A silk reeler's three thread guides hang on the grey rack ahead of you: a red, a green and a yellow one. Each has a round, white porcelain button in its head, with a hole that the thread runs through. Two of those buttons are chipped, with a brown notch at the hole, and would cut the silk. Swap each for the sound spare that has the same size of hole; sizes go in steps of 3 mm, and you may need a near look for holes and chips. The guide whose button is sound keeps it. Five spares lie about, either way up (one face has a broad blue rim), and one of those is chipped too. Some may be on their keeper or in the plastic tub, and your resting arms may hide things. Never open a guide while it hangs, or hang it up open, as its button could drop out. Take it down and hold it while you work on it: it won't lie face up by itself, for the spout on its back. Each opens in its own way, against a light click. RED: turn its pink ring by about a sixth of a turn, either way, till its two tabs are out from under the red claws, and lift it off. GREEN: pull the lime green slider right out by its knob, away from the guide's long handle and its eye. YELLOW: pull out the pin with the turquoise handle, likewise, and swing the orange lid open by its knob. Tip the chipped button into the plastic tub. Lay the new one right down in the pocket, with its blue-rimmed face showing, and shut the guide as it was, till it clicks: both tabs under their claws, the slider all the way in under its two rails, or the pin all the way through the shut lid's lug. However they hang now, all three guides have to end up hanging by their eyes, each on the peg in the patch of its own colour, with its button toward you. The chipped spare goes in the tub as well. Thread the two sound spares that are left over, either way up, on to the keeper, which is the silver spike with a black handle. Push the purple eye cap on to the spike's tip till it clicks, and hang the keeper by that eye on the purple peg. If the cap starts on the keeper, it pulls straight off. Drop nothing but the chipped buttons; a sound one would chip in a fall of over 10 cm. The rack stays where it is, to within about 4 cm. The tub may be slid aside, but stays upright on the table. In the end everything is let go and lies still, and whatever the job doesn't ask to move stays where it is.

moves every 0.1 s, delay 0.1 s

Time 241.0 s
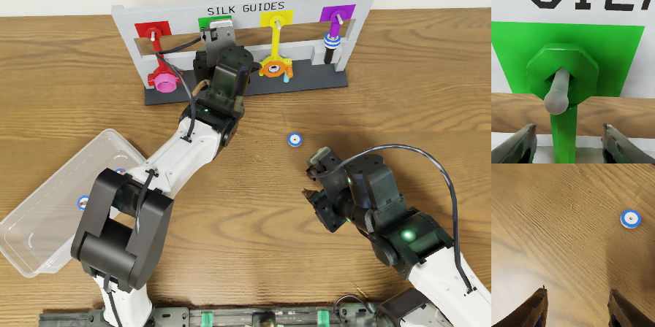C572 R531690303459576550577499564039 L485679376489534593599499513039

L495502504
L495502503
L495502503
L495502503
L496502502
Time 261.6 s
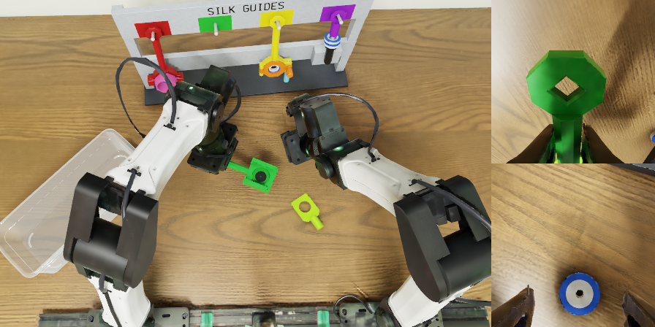C572 R528717341478582554593500538057 L488707321519598493540498592014

R501498503 L499503497
R499498503 L499503497
R499498503 L499503497
R499497503 L498503497
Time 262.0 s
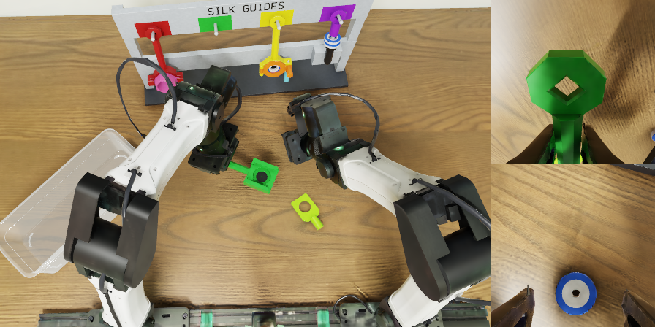C572 R529717342479582554593500537057 L488707321519598493540499592014

R499497502 L499502498
R499498501
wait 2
R499503500
R499508500
R498513499
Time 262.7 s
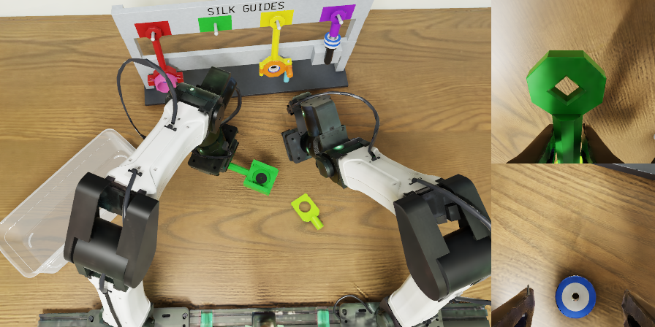C572 R528717343479581555593499537057 L488707320519598492540499592014

R498519496499499500500
R499520494
R499521490497499499500
R500518487496498499500
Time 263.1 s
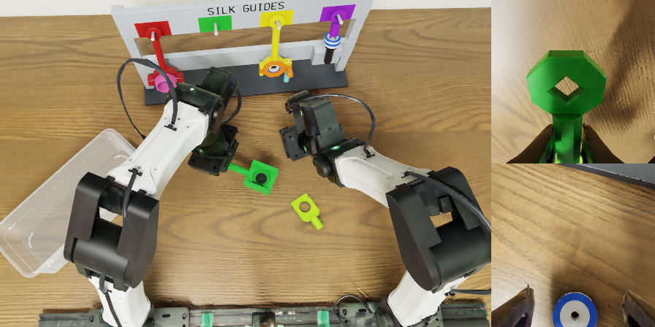C572 R527720345478579557593499537057 L488707320519598492540499592014

R501515487496499499500
R501513487497499499500
R501513487497499499500
R501514486496499499500
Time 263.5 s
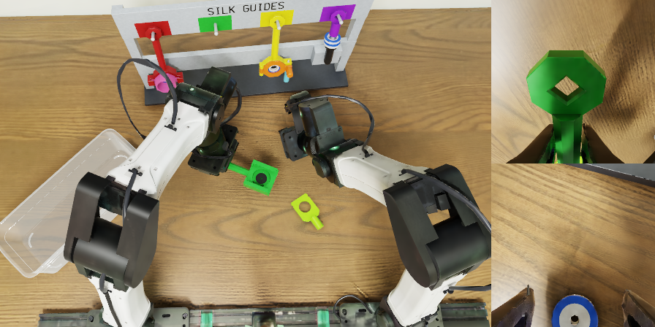C572 R527720345478579557593499537057 L488707320519598492540499592014

R501514486496499499500
R501510490497499499500
R500505494
R499502497
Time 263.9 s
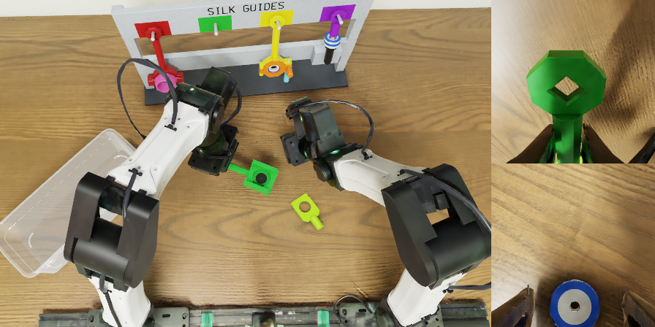C572 R528723343479581555593499537057 L488707320519598492540499592014

R499501498
hold
R498499500
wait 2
R499499500500499500460
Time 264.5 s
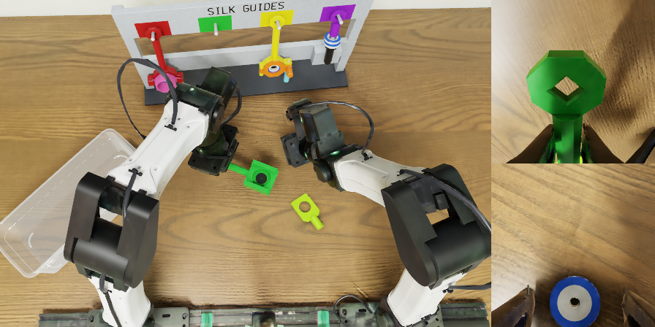C572 R529724342479581554593499537057 L488707320519598492540499592014

R499499500500499500460
R499499500500499500464
R499500500500500500468
R499499500500500500468
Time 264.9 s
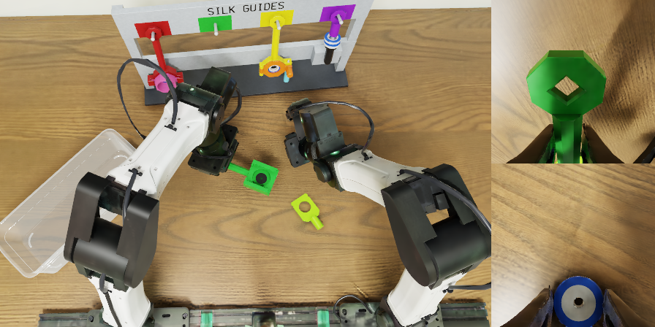C572 R528724342479581554593500537032 L488707320519598492540499592014

R500500500500500500468
R500490500
R500481500
R495459494501502500490
R489439490503504501490
R478422485507509503490
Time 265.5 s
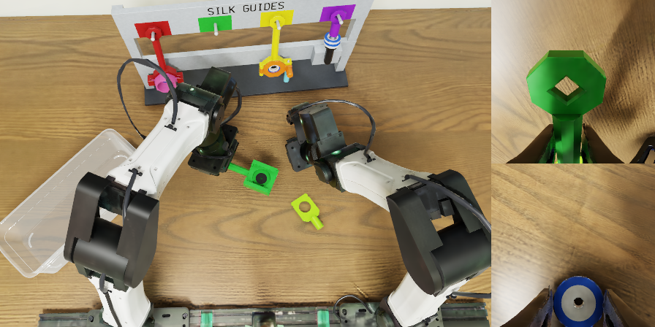C572 R528720335481586547592500538033 L488707320519598492540499592014

R472414483509514504490
R468422472508520504490
R468430466508524504490
R469444462508527504490
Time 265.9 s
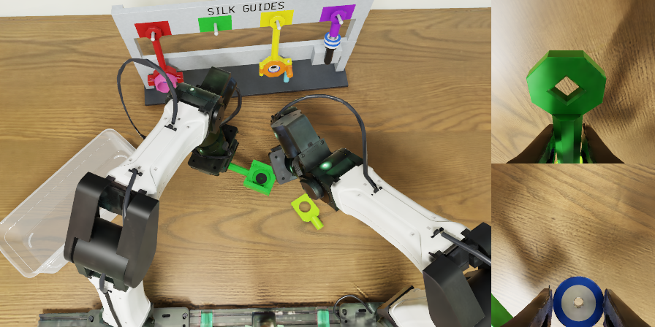C572 R517700321487587548595497531032 L488707320519598492540499592014

R470453463509530505490
R476475479509526506490 L500499502
R484493499510524507490
R496504513508518505490
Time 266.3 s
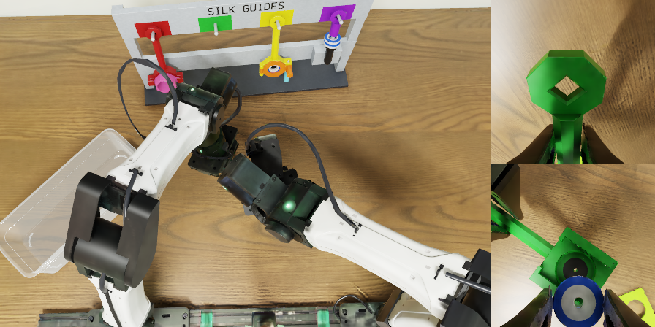C572 R507694308496585552599497512033 L488708320519598492540500592013

R501507518506513503490
R504500514505508502490
R506500509503505500490
R506498507503504499490
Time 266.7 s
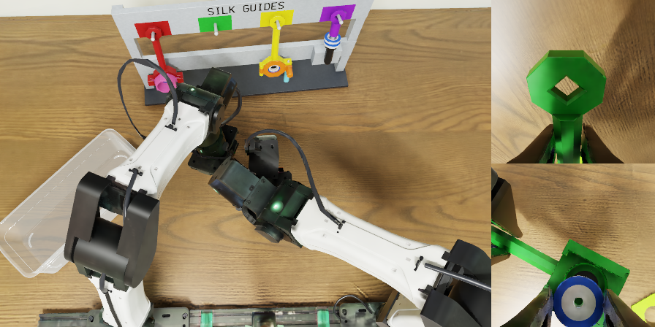C572 R505696310497584555600500505033 L488708320519598492540500592013

R506499506503504499490
R506499507503504499490
R506499506502504499490
R506499505502503499490
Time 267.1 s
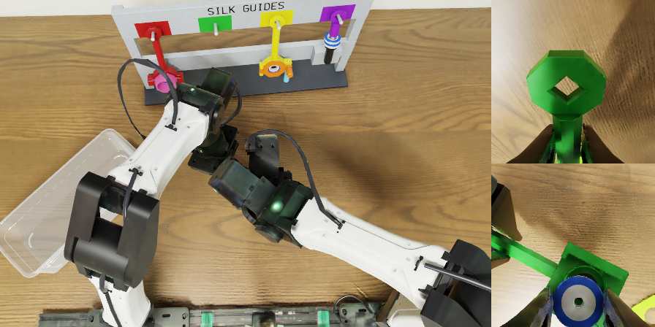C572 R506696311498583556600500504033 L488708320519598492540500592013

R504499504
R503499503
R502500501
hold
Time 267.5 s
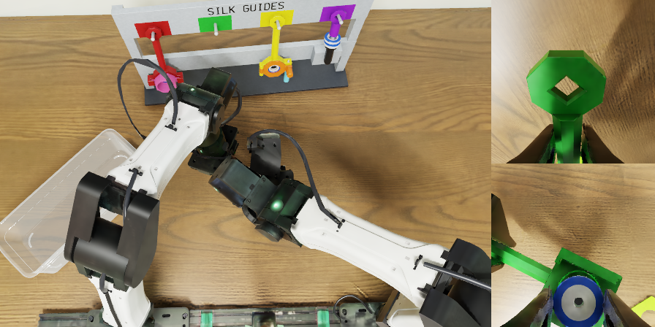C572 R507696312500582557600499502033 L488708320519598492540500592013

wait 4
R499505500
R499509501
R500513500
R501514500
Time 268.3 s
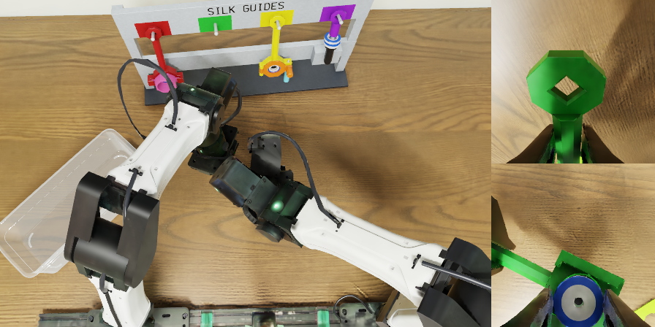C572 R507698312499581558600500501033 L488708320519598492540500592013

R501510499
R500505499
R499502500
R499502500
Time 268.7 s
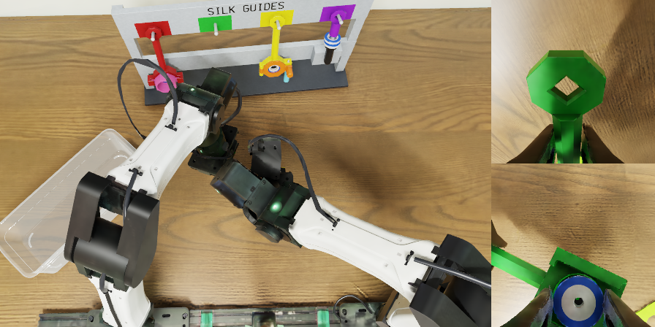C572 R507700312500582558600499501032 L488708320519598492540500592013

R499504500
R499505500
R500505499
R500504499
R500502499
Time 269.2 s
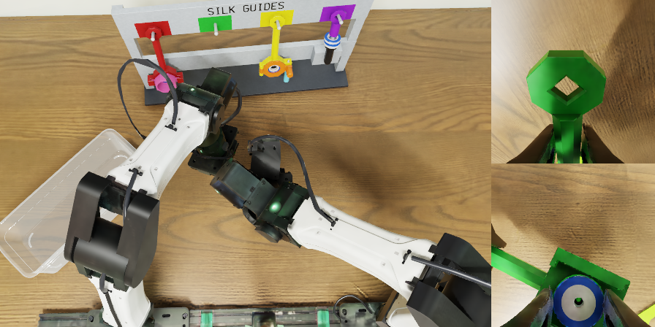C572 R507701312500582558600499501032 L488708320519598492540500592013

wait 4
R500501499499499499514
R500501499499499499510
R500501500499499499508
hold
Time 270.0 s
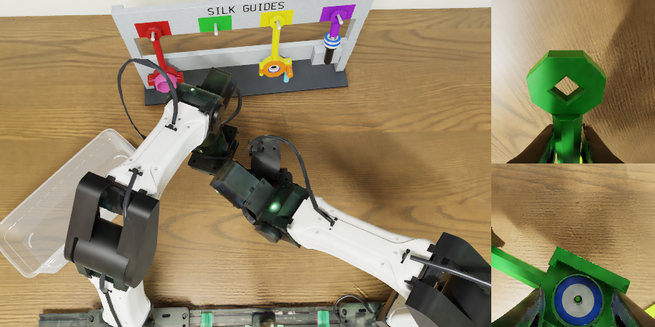C572 R507701312500582557600499501042 L488708320519598492540500592014

hold
hold
hold
hold
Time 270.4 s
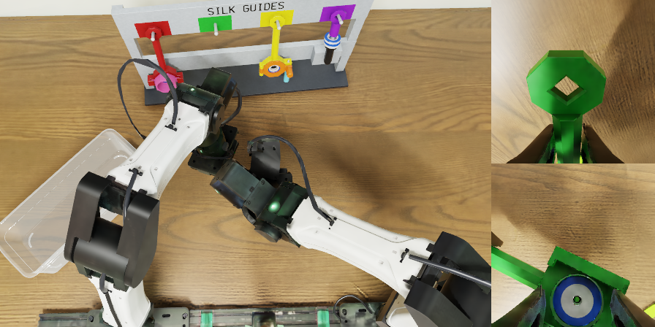C572 R507702312501582557600498501042 L488708320519598492540500592014

R498499500
R498498500
R498498500
R498498500
R498498500
R498498500
R498499500
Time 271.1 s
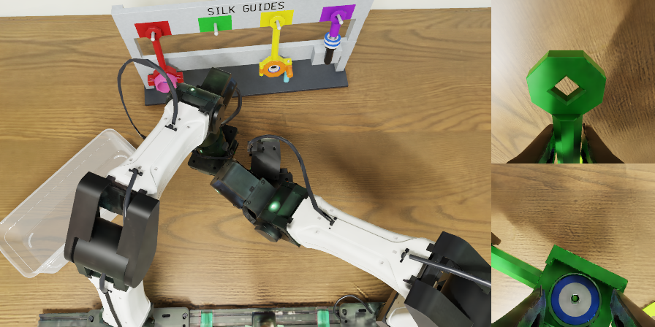C572 R507702312501582557600498502042 L488708320519598492540500592014

R498499501
R498499501
R498499501
R498499500
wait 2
R499491500
R499483499
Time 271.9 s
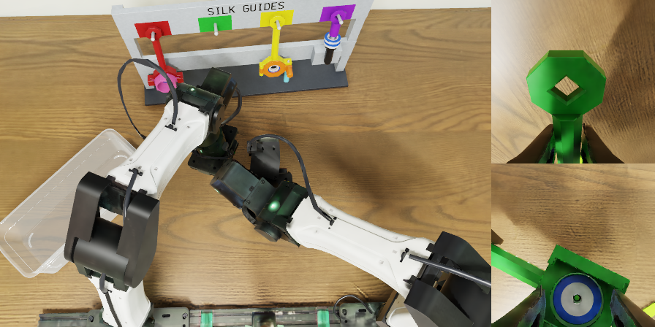C572 R507701312501583556600498502042 L488708320519598492540500592014

R504466488500498501500
R508452478500495502500
R527461472502485504500
R540477471504475507500
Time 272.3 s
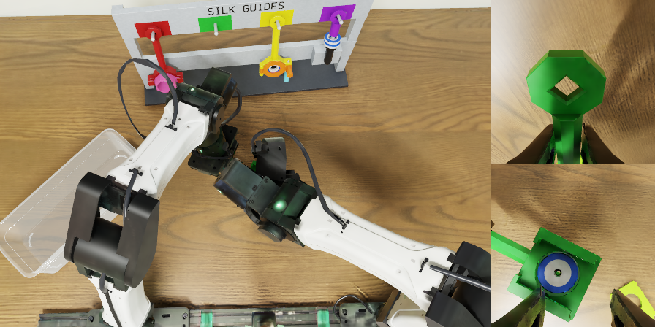C572 R511691307499584554600497506042 L488708320519598492540500592014

R556514465501469502500
R558541465498466496500
R547556466497466495500
R537560468498467496500
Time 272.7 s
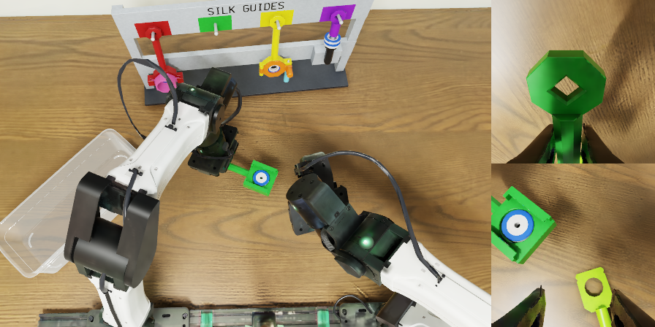C572 R531697299481582554595501531042 L488708320519598492540500592014

R522556475498473497500
R511552480498479498500
R503539485498486499500
R502532486497491498500
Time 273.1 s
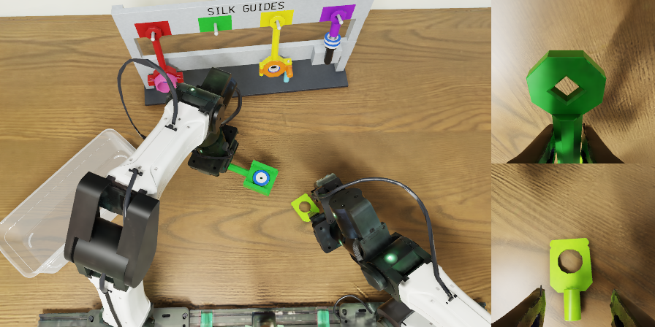C572 R537712295473582550587499549042 L488708320519598492540500592014

R502520490498495499500
R503514491498497499500
R503510492
R503509493
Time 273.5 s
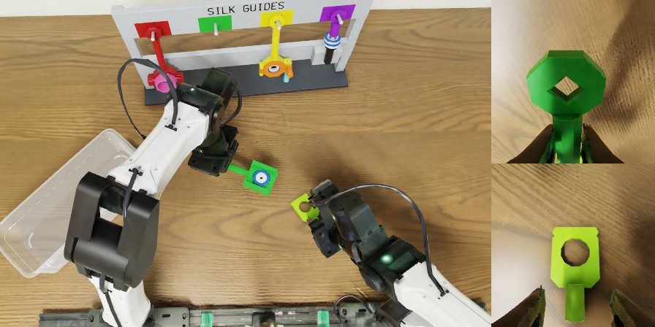C572 R537715294471583549585498553042 L488708320519598492540500592014

R503509493
R503509493
R503507495
R502503497
